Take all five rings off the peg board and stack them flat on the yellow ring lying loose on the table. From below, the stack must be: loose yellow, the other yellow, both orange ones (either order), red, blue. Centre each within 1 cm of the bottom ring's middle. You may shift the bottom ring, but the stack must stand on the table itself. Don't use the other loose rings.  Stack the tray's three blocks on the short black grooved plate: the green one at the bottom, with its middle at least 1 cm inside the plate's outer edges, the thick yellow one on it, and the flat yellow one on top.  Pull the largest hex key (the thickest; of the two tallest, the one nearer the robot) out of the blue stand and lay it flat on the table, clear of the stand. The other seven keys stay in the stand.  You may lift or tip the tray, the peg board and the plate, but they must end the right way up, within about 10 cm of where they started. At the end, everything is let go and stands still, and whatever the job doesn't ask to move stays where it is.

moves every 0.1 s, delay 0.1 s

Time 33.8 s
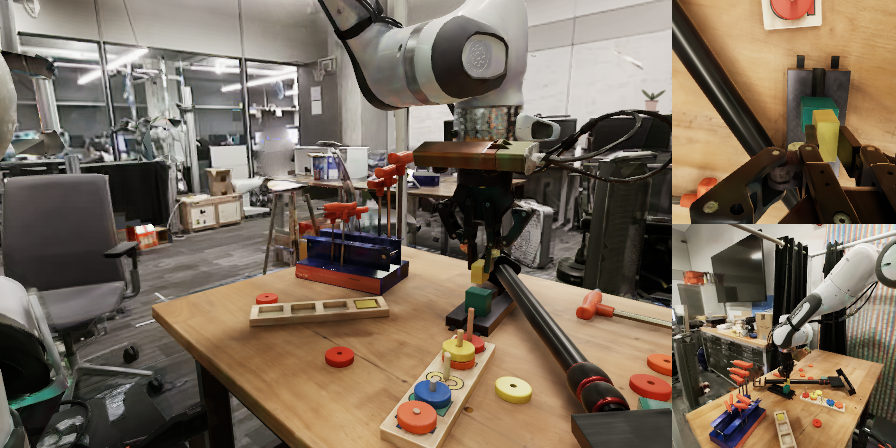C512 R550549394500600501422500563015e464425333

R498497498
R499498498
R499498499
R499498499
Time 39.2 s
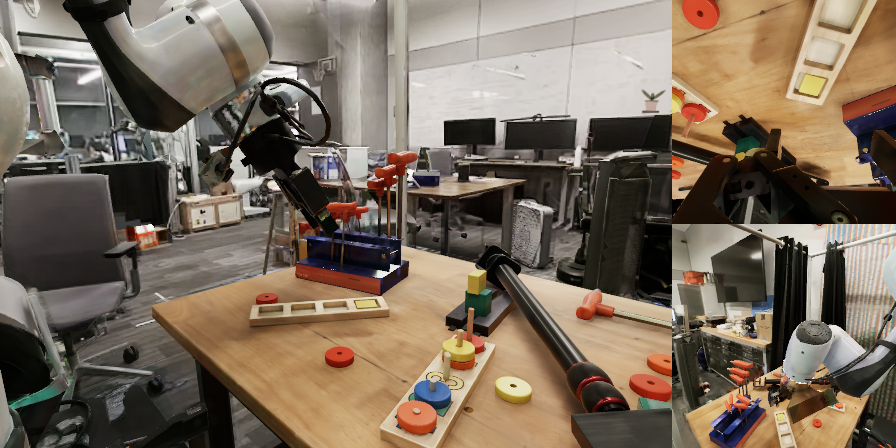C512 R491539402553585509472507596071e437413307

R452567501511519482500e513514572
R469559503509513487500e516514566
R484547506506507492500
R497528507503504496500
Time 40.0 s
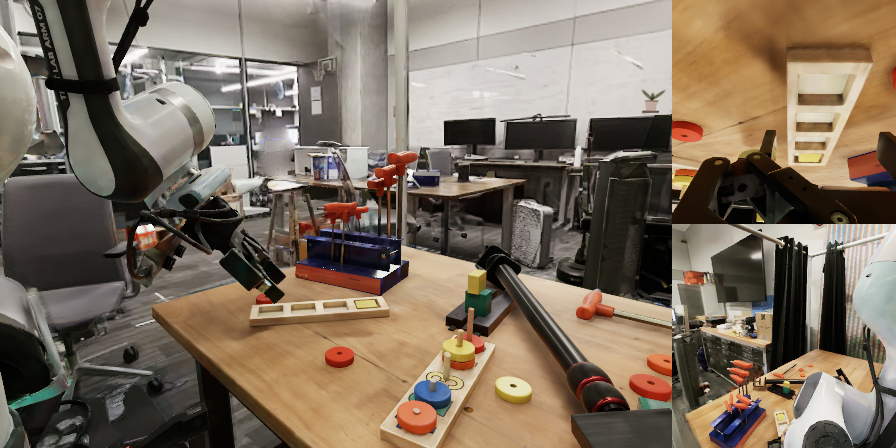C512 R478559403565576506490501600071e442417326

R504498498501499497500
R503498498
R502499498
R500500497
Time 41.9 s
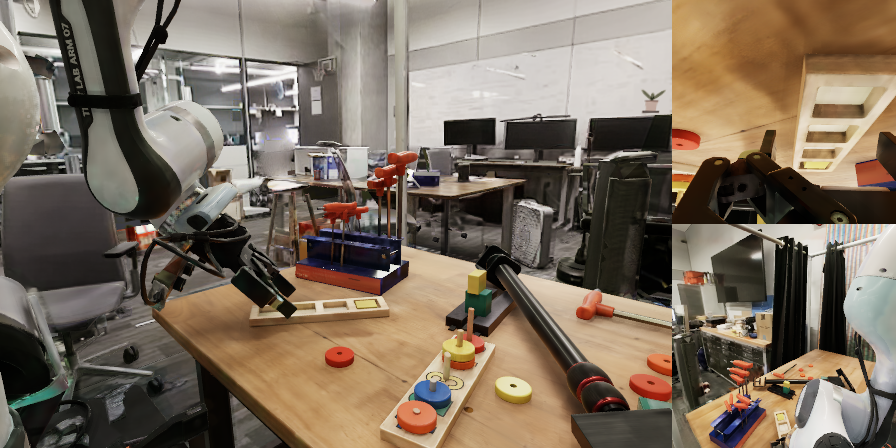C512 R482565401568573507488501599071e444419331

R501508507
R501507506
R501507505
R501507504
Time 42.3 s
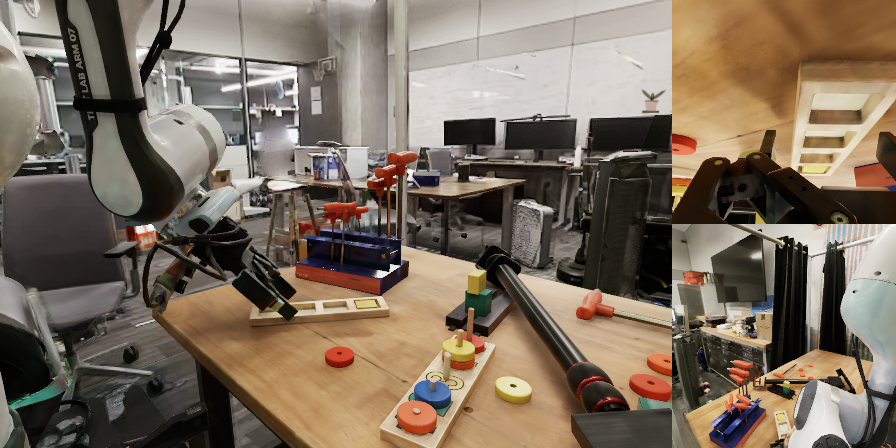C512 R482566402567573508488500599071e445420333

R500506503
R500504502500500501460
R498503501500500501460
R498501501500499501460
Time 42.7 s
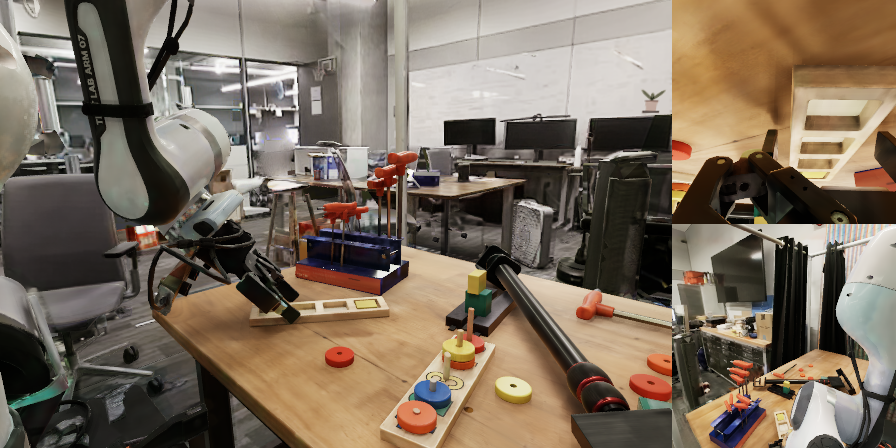C512 R483567402567574507489501599059e446421334

R498500500501499501460
R497494498500499500460
R496489495500500500460
R496482494500500500460
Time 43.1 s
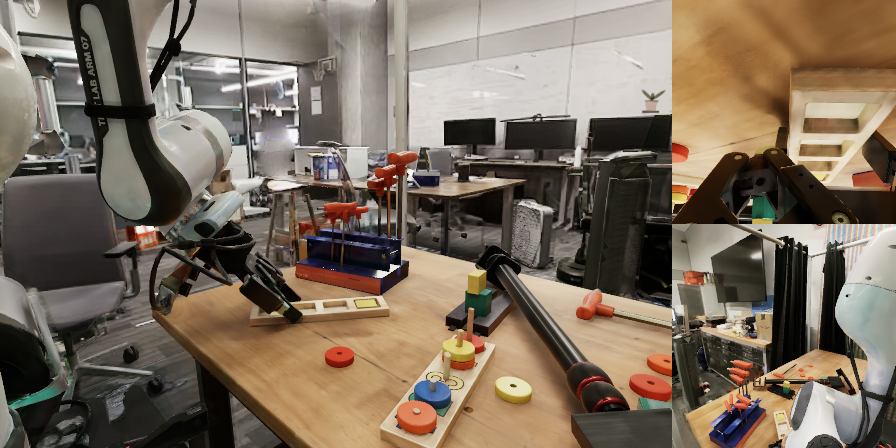C512 R483567403567574508488500599054e446421334

R497474494
R504469492500506505490
R510467491500511510490
R518462486500518518490
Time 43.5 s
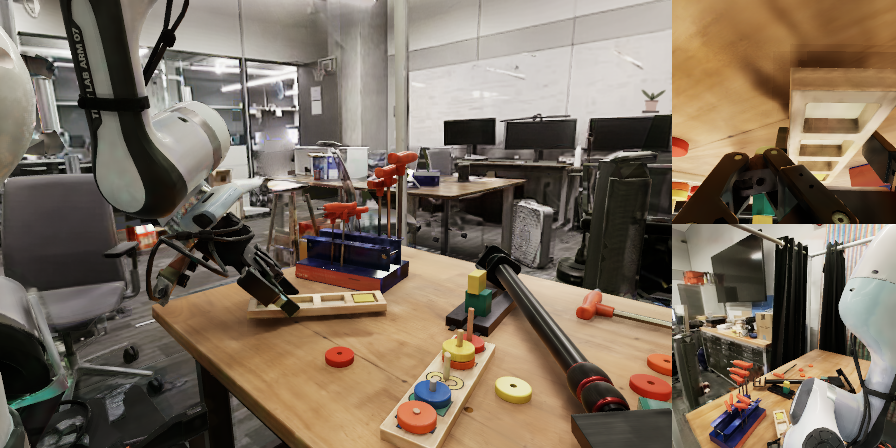C512 R482563403564577505493499600054e445419330

R523459483501524523490
R526456482502527526490
R525455484503527527490
R522456485507523530490
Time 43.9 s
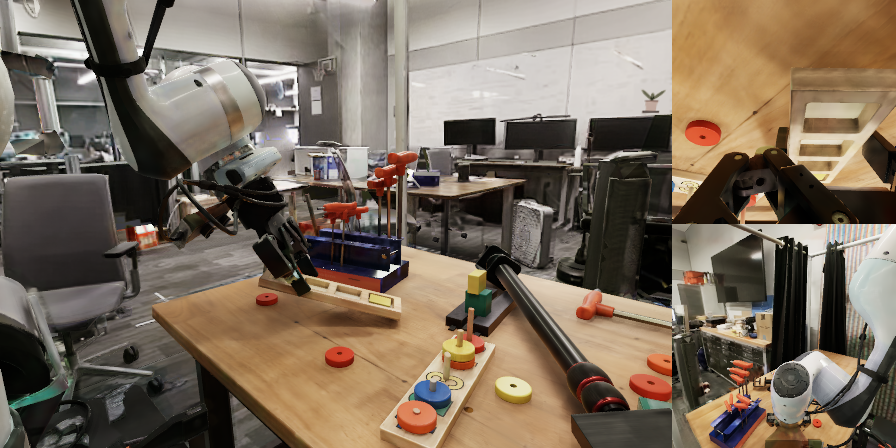C512 R490553399542590491522499598054e444416320

R520458485511520532490
R519459485513518534490
R519460485515517534490
R515464486516514535490
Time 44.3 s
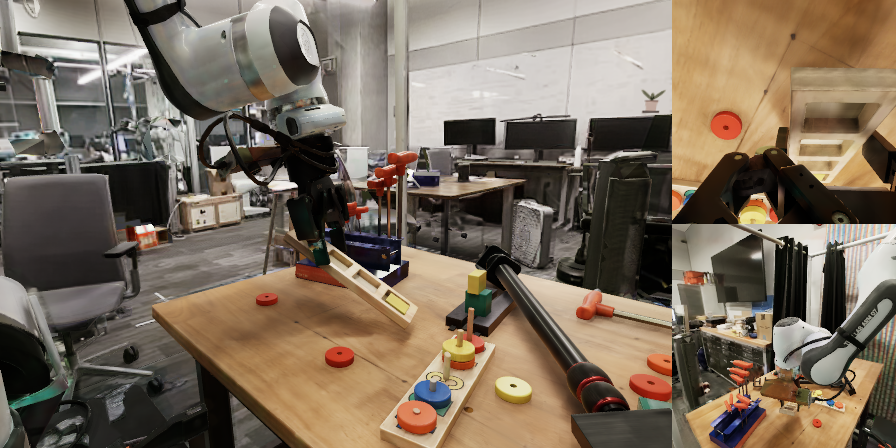C512 R499542396509600498544498590054e443414311

R510467487517512536490
R505473489520508537490
R502477491522506537490
R501482493524504537490
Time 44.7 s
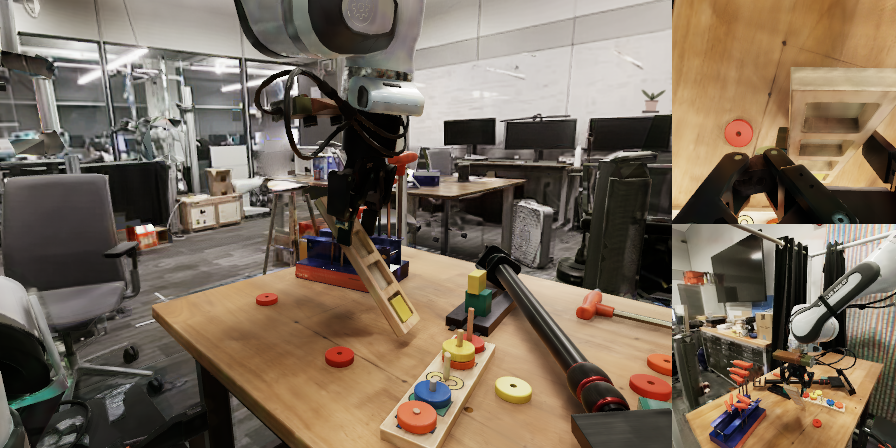C512 R505535390476596517557499582054e446413307

R503486495524502537490
R506493498525499537490
R510498500526497537490
R513502503525496534490
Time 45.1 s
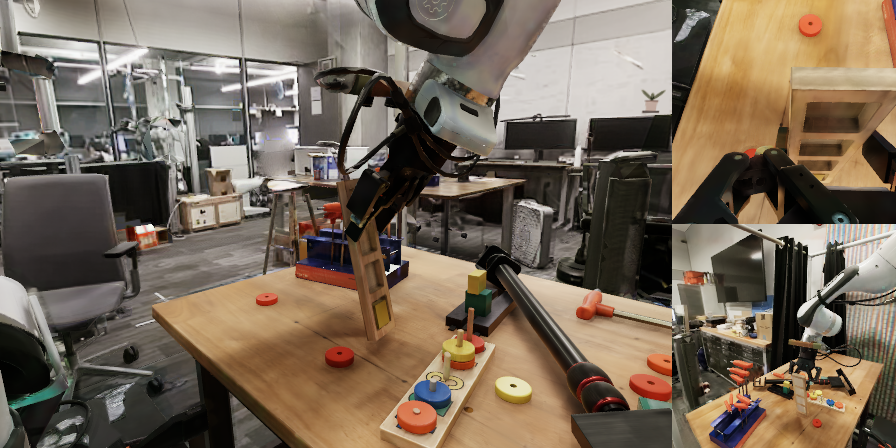C512 R507532385447575539560501580054e455416311

R516504504524496531490
R517505505522496527490
R517503505520496525490
R516503505518497522490
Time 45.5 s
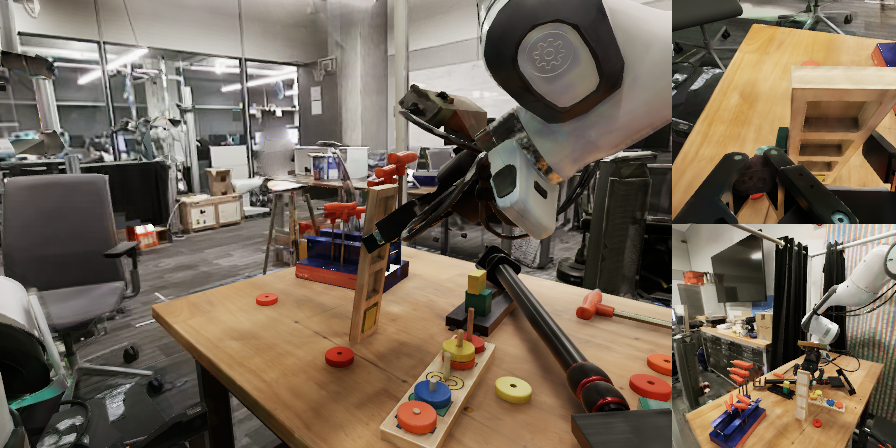C512 R512534381429548551559502581054e472424320

R515503505516497520490
R511502506514497517490
R509501508512497514490
R504499510509498509490
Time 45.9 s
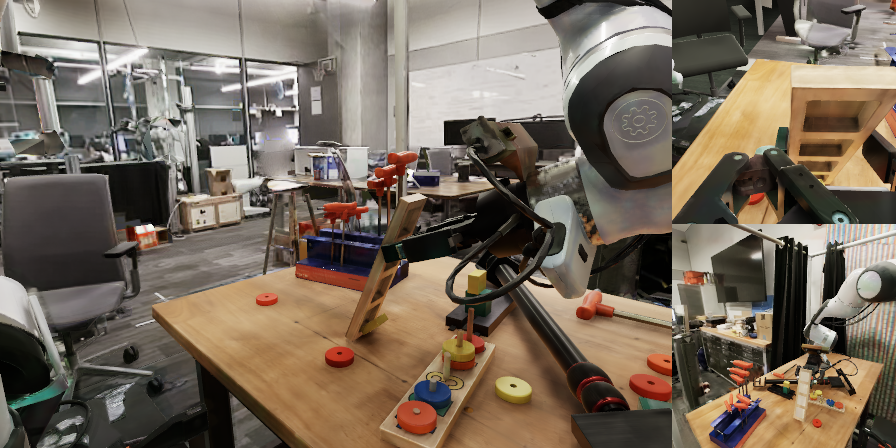C512 R517536379422530554558502582054e484433324

R501497512507498506490
R499495512505498503490
R497494512505499502490
R492490515500499495490
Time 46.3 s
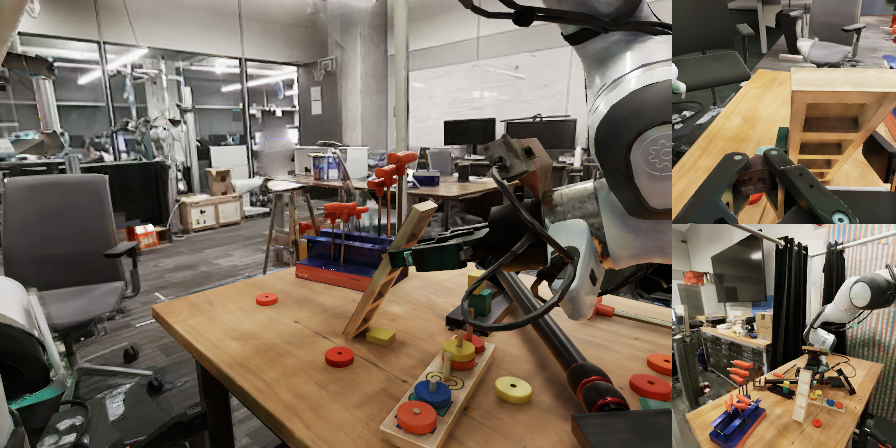C512 R518537379420526554557502582054e487436325

R486487517496500489490
R478482522489500479490
R469476523482501471490
R463475519478502467490
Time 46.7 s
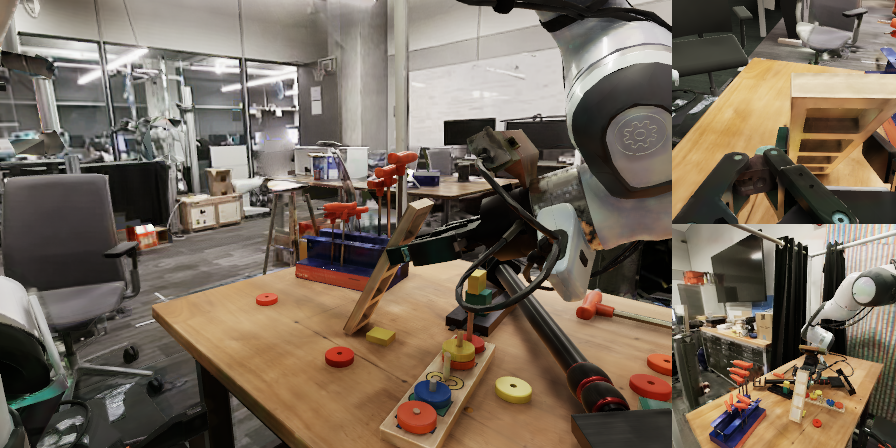C512 R517537384424540551556501583054e480431324

R461475515477503464490
R461482510477503465490
R462488506478503466490
R465495505480501466490
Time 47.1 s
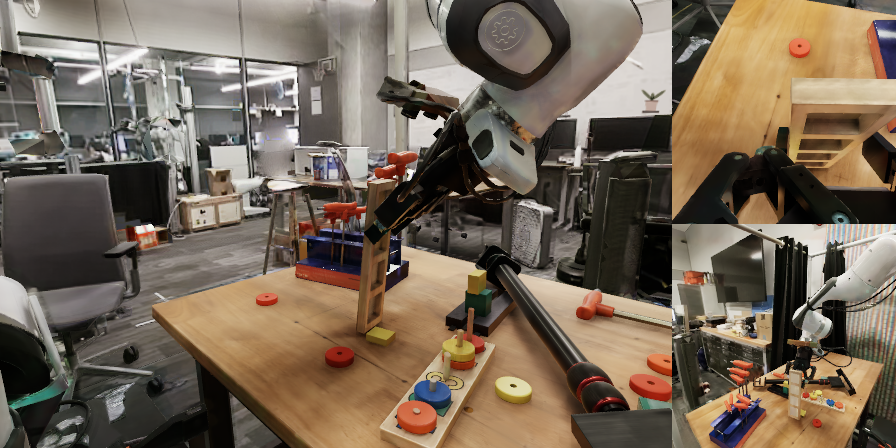C512 R511533390446576536557502582054e459418317

R468500505481498466490
R471504505481495466490
R473506504480494467490
R472513505483491466490
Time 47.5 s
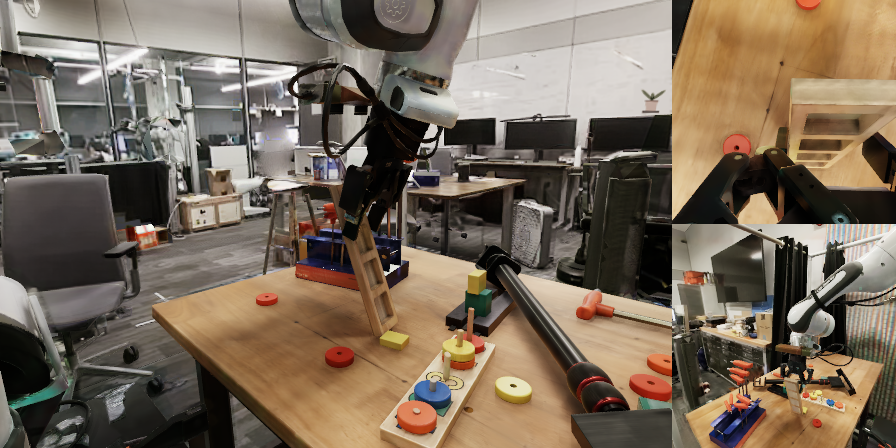C512 R505535393476596513553501585054e447414310

R470520506485487466490
R468526506487484467490
R468530505488483467490
R469531506490482468490
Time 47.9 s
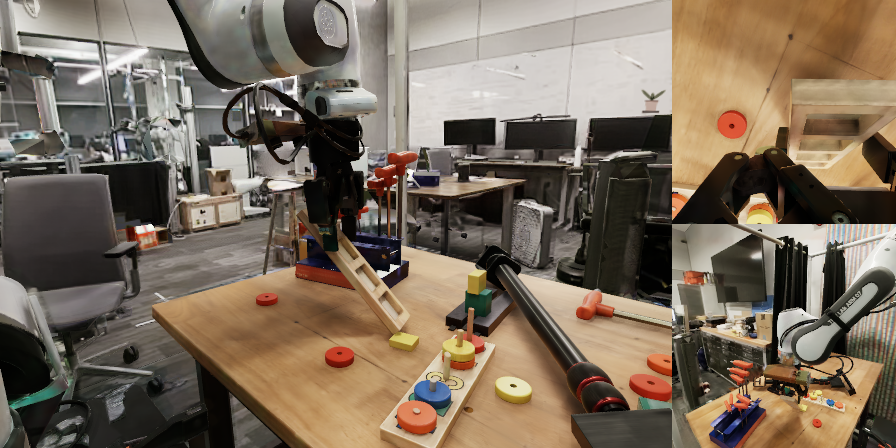C512 R497542396512599495540500592054e443414312

R471533507491480469490
R472534509494477471490
R473534511496474472490
R475532511498474475490
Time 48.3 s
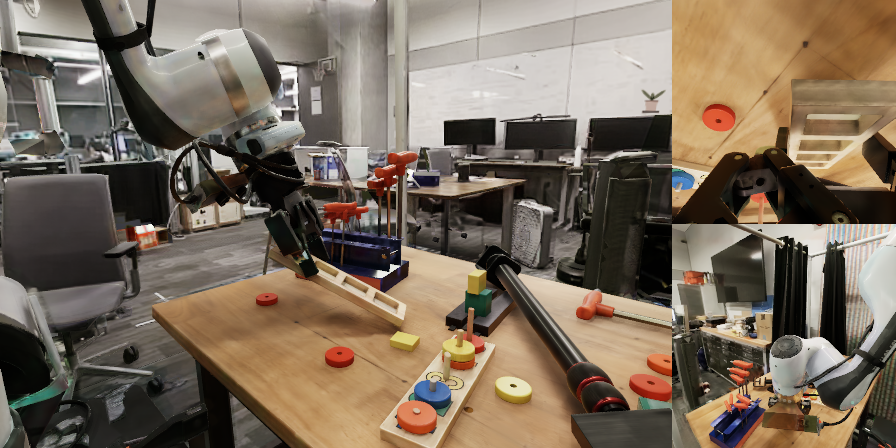C512 R490551399545589493517499599054e442415318

R476530510499475477490
R481523507499480481490
R487516505499485484490
R493507503499491489490
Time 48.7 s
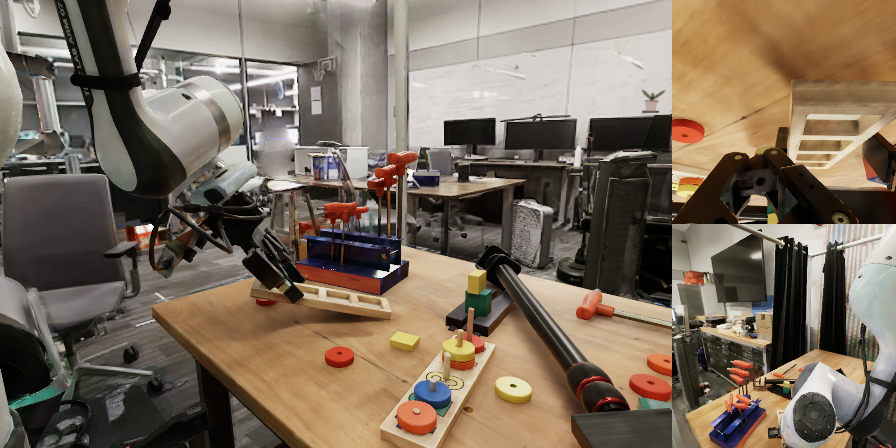C512 R484560402561579504495499600054e444417326

R498501502500495493490
R501497501500498495490
R502495501500499496490
R502495500500499496490
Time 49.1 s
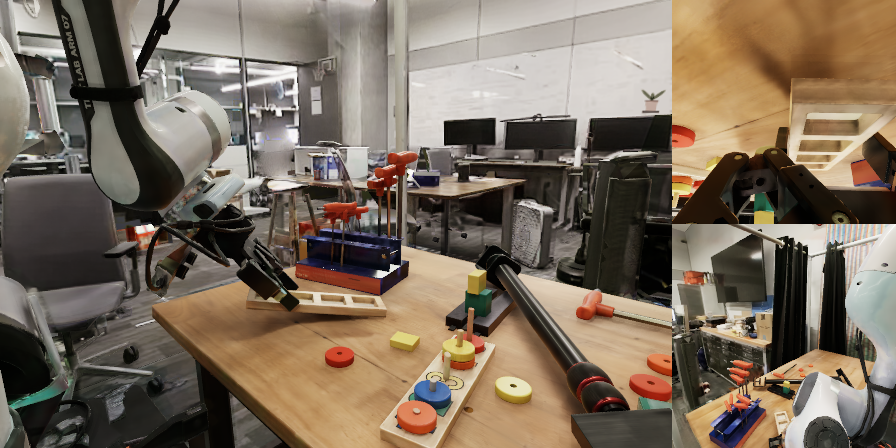C512 R482562402564576507489500599054e444418329

R502495500500499496490
R501496500
R500497500
R500498500
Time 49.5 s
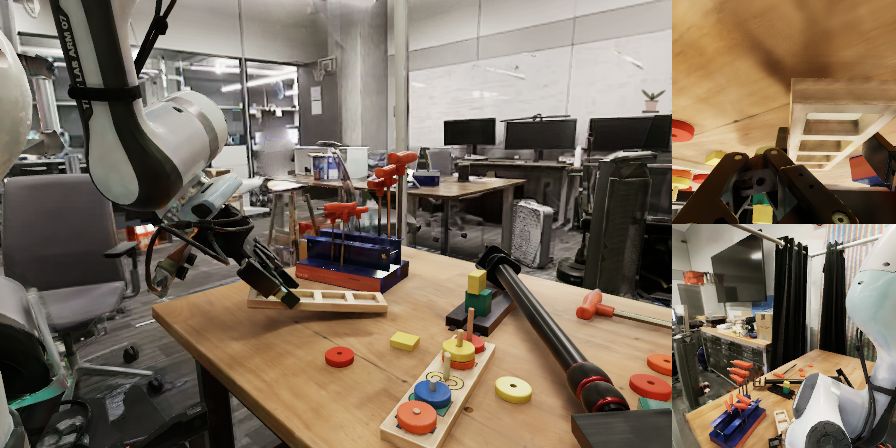C512 R482561403566574508488500599054e444418329

hold
R501499499
R502499499
hold
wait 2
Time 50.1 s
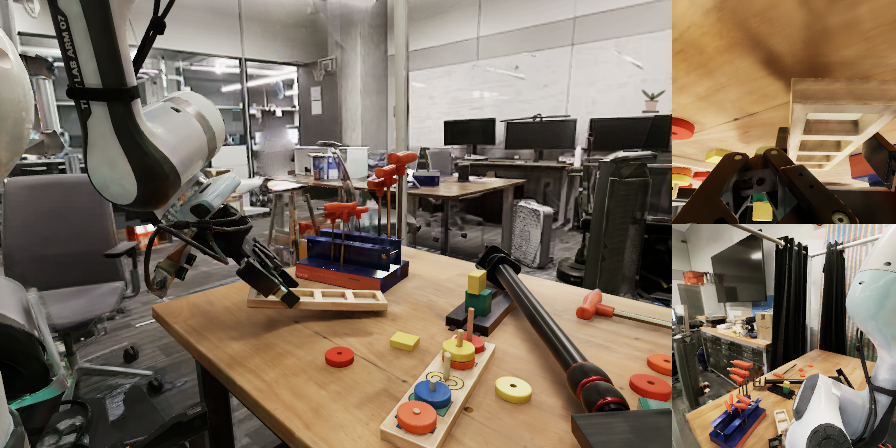C512 R483561402567574508488500599054e444418329

hold
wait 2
R499506500
R499514500
R499517500
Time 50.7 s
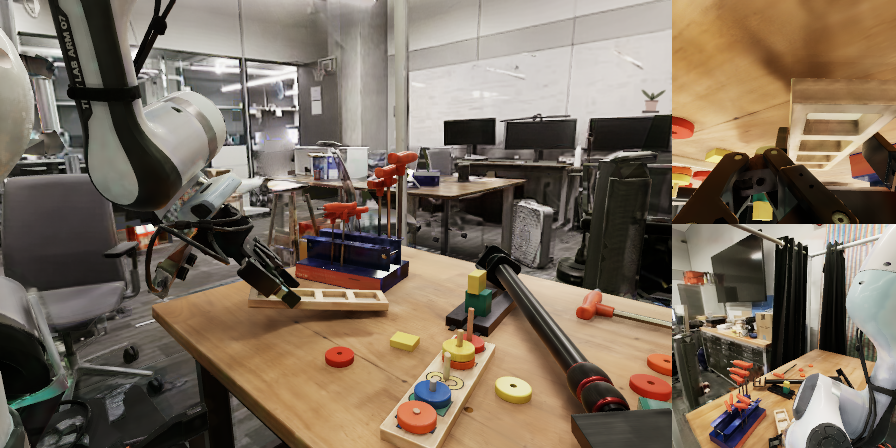C512 R483561403567573508488500599054e444418329

R499521499
R498519499
R498515501
R499511502499501501517
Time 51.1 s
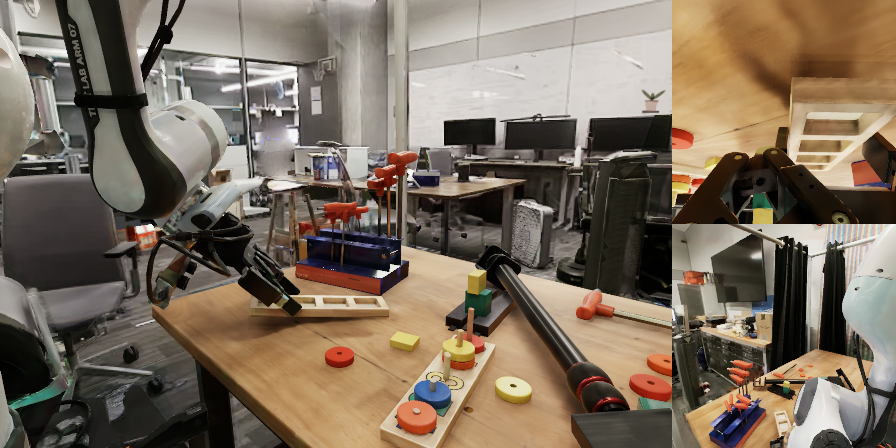C512 R483564402567573509487500599054e445419331

R499510502499501501516
R498510502499501501516
R498510501499501501512
R497503499
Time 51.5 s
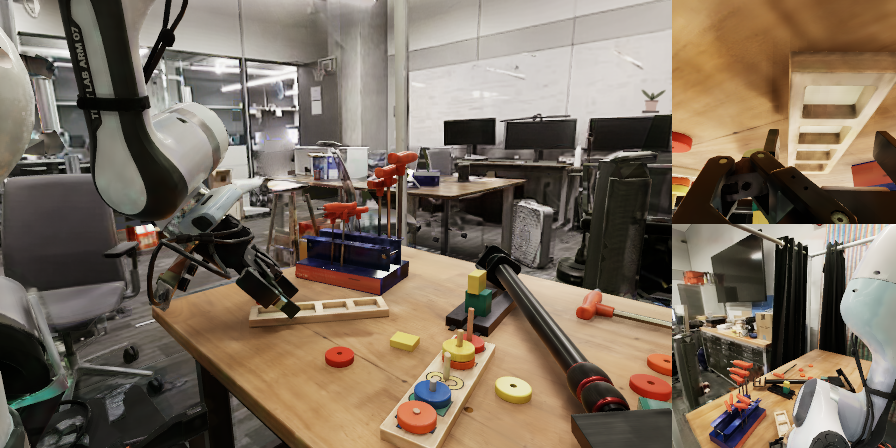C512 R483565402567574508488500599068e445420332

R497495496
R498484496
R499474496
R503460494497495505500
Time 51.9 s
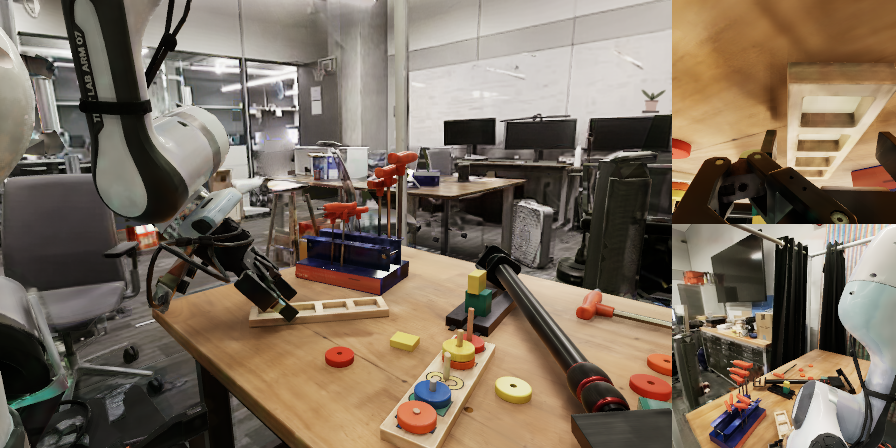C512 R482565403567574508489500599070e445419331

R506449490494489509500
R519438480490480516491
R533429470488474521491
R550437458487469524487e479484405
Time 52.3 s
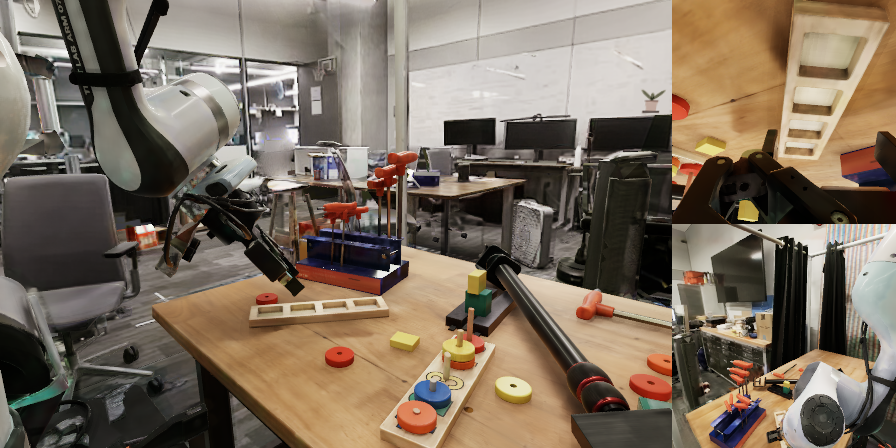C512 R486554402557582508477507597061e442416320

R561446451486465527495e489490414
R570463446486460530490e504495433
R579478443485456533495e518498453
R582502443484452536488e531502486
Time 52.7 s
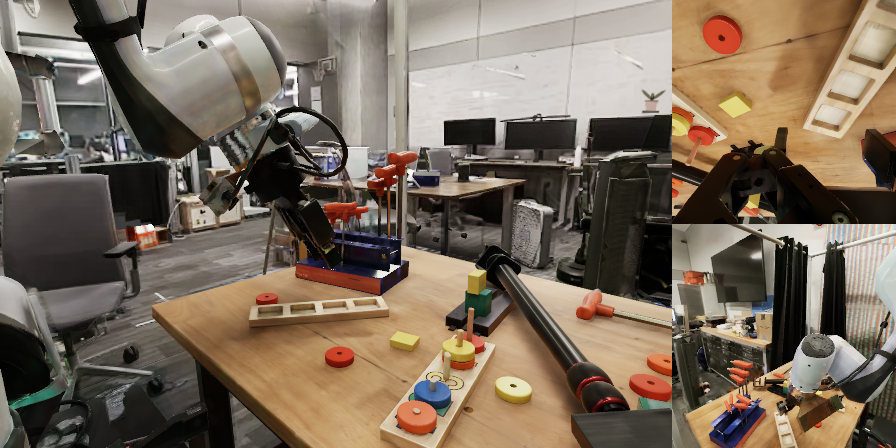C512 R499544393542591506459513590050e441413306

R581520445484451538493e538505514
R571525453488454535494e537507525
R563538462490457533500e537510546
R555550468490459530500e537515565
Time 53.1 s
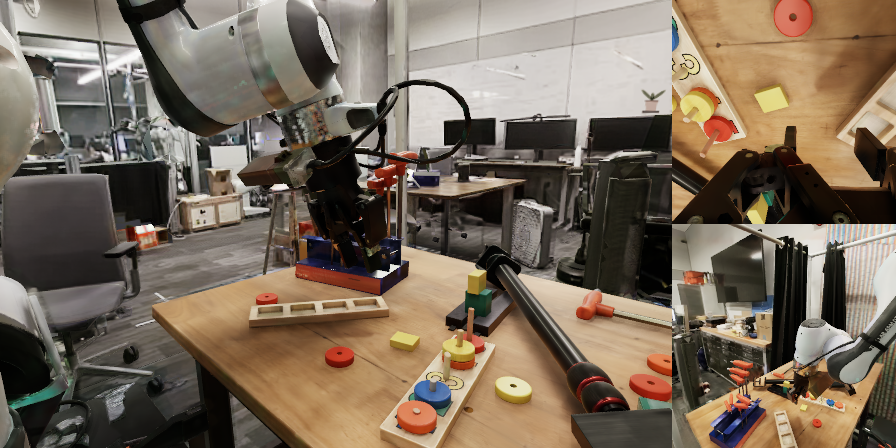C512 R510546384522598502438512578043e445413305

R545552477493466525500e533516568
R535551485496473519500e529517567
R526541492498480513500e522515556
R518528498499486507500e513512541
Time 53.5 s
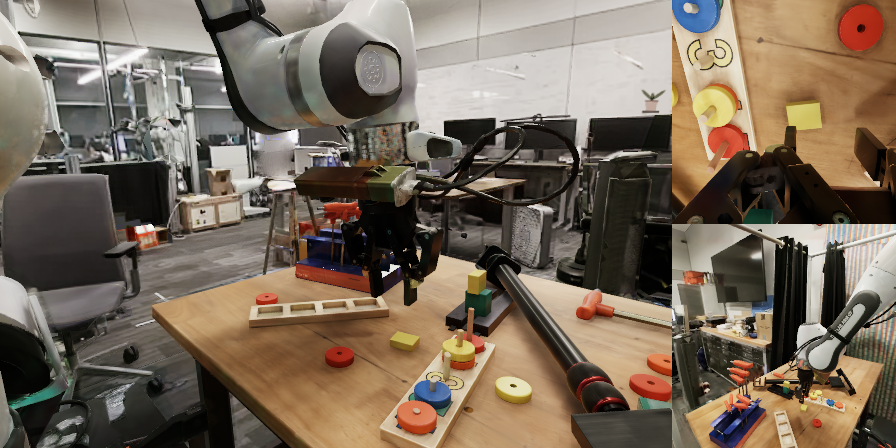C512 R518557377502600500421502561043e451415314

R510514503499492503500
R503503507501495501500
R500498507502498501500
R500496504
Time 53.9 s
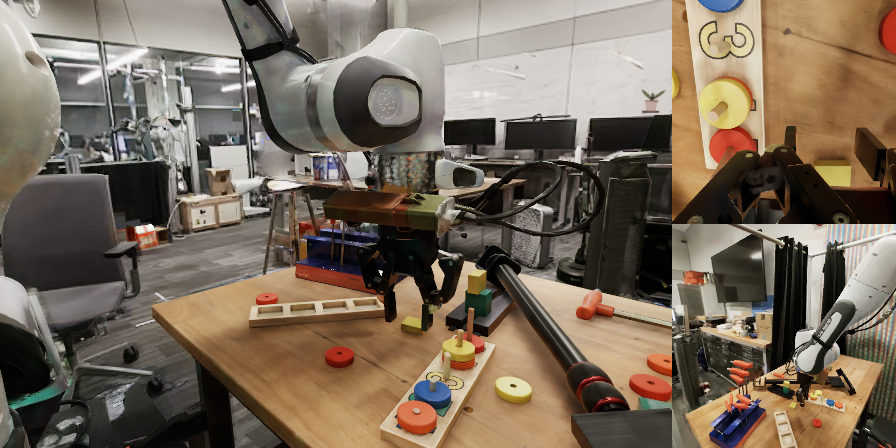C512 R521562377501600498417502556043e454418323

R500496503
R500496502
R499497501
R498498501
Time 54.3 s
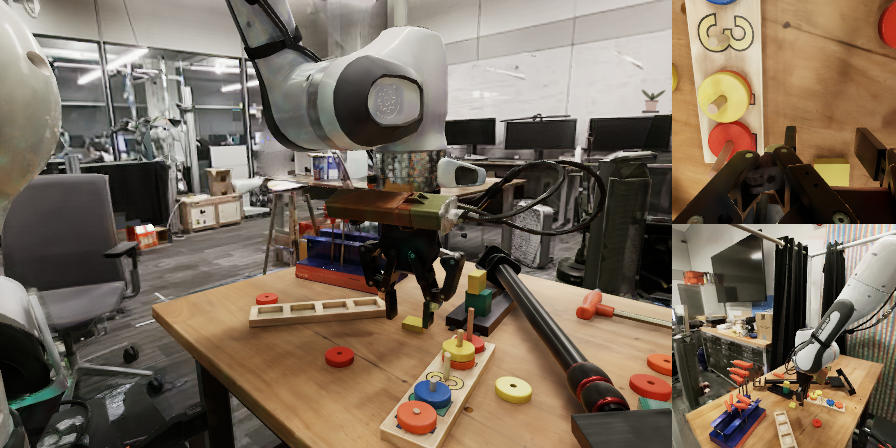C512 R521561378501600500417501556043e454418323

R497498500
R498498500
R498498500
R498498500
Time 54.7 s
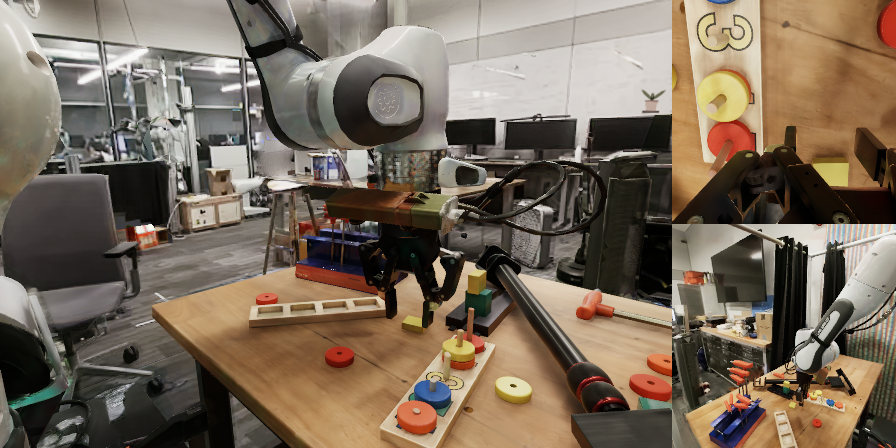C512 R521561378500600500417500556043e454418323

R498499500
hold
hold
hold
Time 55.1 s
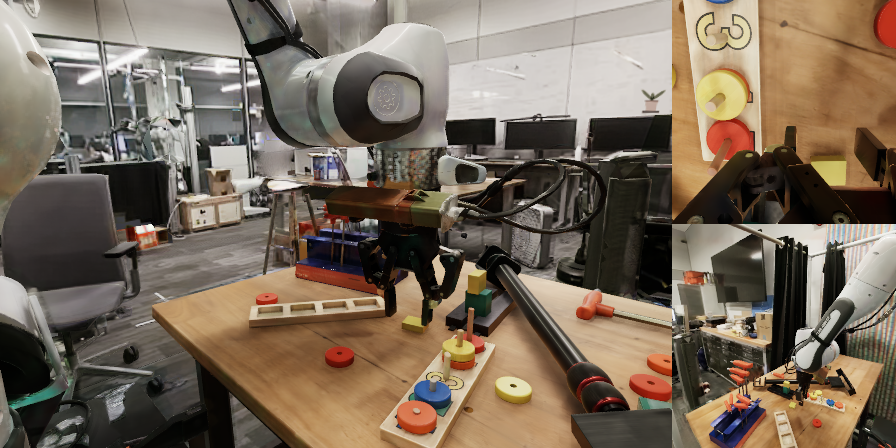C512 R521560378500600500417500556043e453417322

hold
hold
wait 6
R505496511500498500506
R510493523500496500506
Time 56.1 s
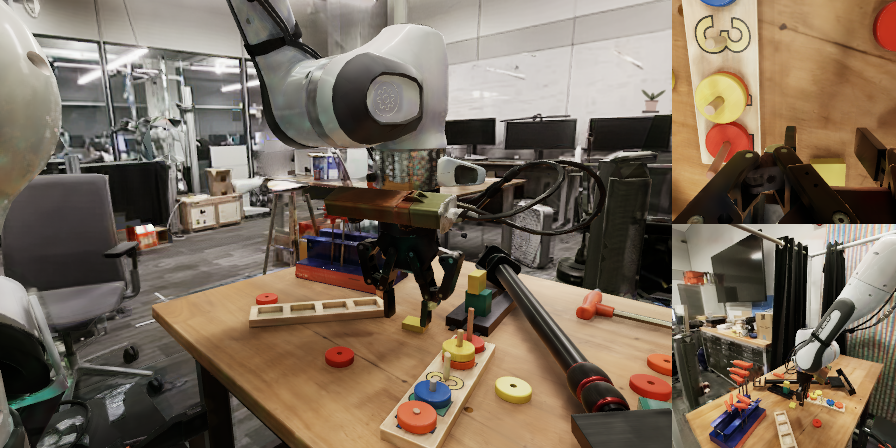C512 R521560378500600500417500556044e453418322

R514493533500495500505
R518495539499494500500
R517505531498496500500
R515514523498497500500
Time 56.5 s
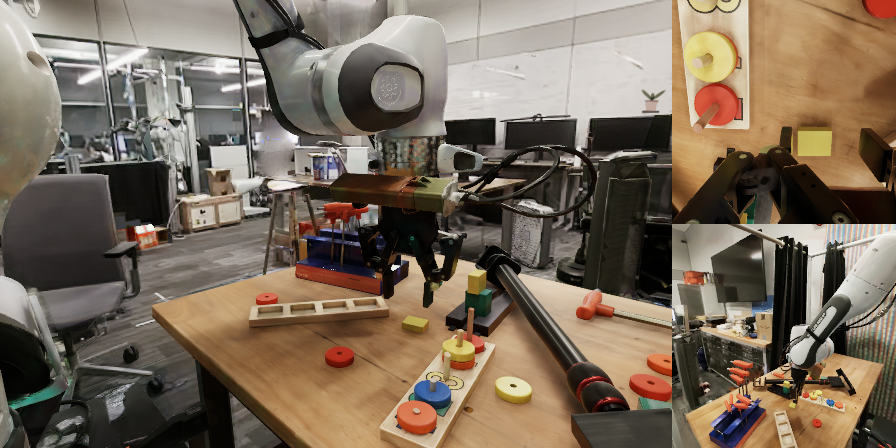C512 R523556387500600502415499552049e453418324

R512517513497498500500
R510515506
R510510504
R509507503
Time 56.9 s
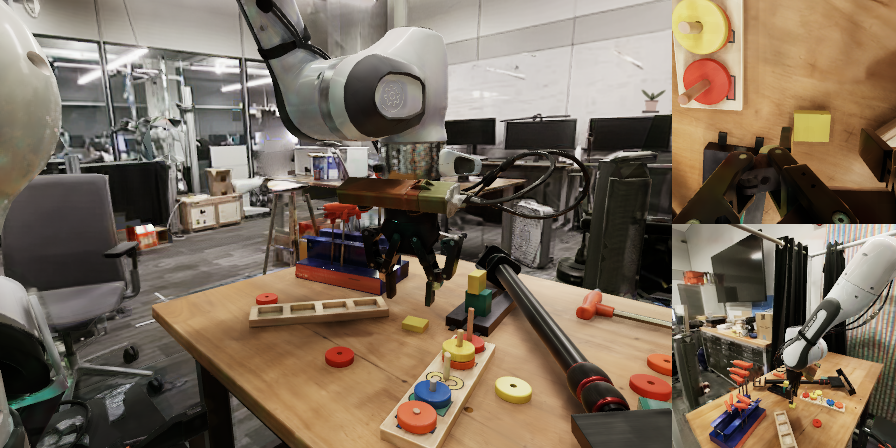C512 R524559389500600501414500551049e454420329

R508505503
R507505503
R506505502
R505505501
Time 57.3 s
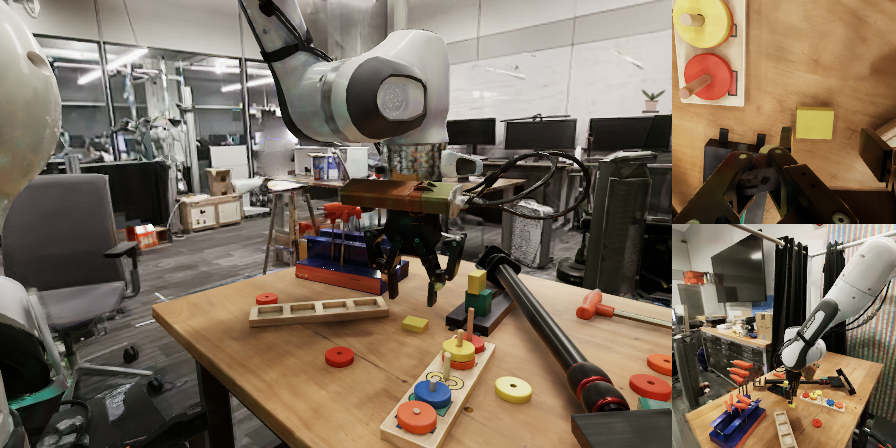C512 R525560390501600500414500551049e455421330

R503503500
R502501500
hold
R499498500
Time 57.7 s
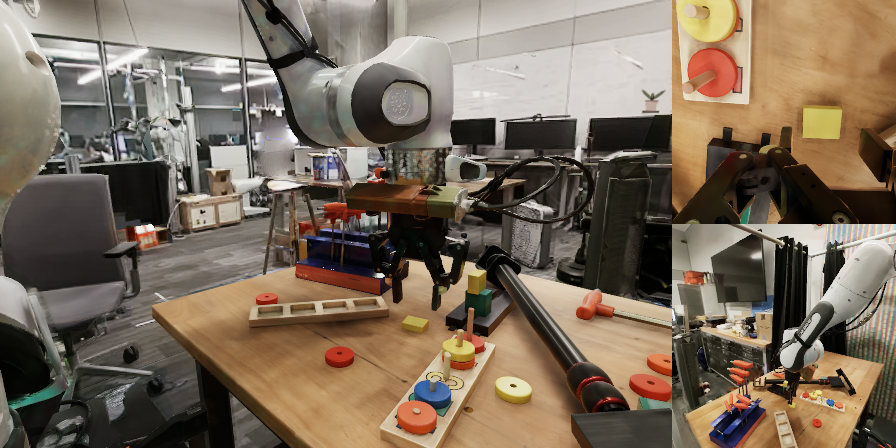C512 R526561390500600499414501551049e455422332

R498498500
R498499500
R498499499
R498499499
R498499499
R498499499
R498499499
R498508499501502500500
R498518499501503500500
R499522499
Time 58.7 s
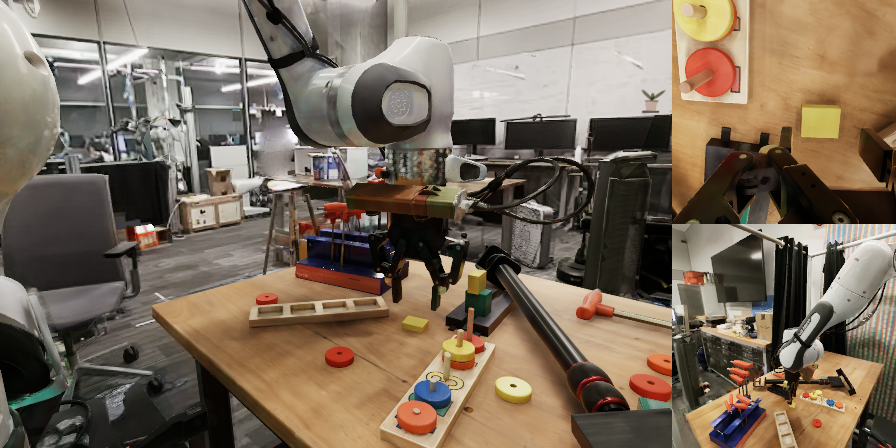C512 R525562390499600500415499552049e456422333

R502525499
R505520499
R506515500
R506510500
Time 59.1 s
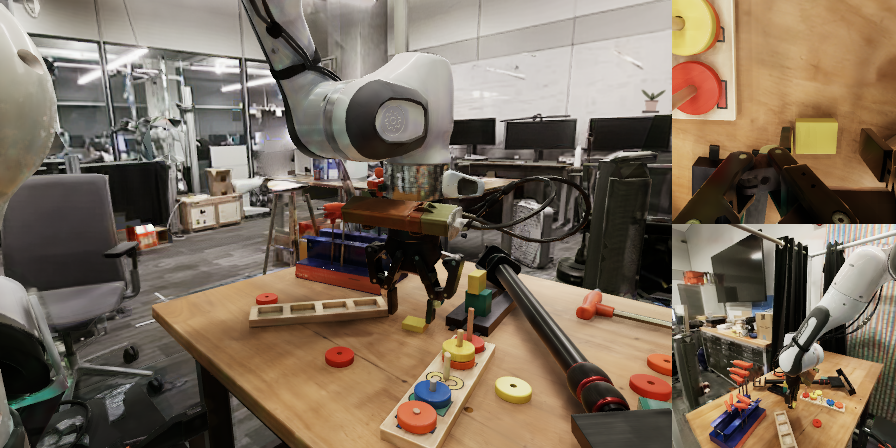C512 R524566390498600500415498553049e456423335

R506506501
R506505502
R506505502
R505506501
